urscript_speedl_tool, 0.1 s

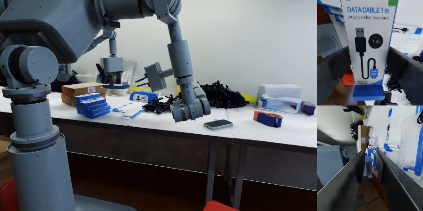R -123 179 1170, -80 35 48, 31 94 -16, 22. L -270 196 1178, 0 100 0, 42 0 91, 62. Camera 382, 0 26 96, 100 0 0

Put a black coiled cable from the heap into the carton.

speedl(in_tool([0.044, 0.012, -0.004, -0.23, 0.10, -0.06]), a=5) # right
rq_move(188) # right
speedl(in_tool([0.000, 0.000, 0.000, 0.00, 0.00, 0.00]), a=5) # left
rq_move(116) # left
